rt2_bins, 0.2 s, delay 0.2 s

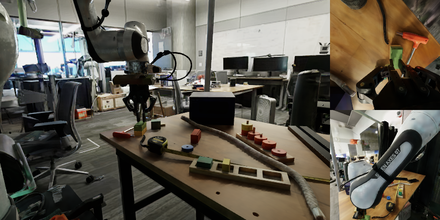R 484 339 59, 3 0 -100, -62 78 -1, 15. Camera 61 -304 257, 63 75 -21, 76 -65 -3

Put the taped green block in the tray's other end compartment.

0 138 129 129 128 128 80 112
